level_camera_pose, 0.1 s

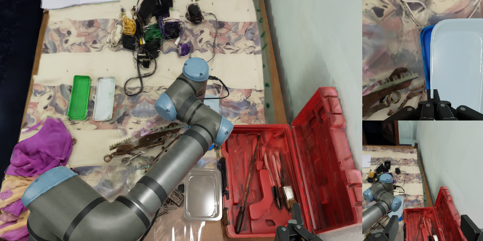R 200 427 63, 17 56 81, 98 -11 -13, 88. L 38 1048 495, 0 100 -1, 100 0 -9, 3. Camera 1153, 0 91 42, 100 0 0
R550607266517556581598489487088 L509762374500600499600500491003

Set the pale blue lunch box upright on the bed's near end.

L509761374500600499600500491000
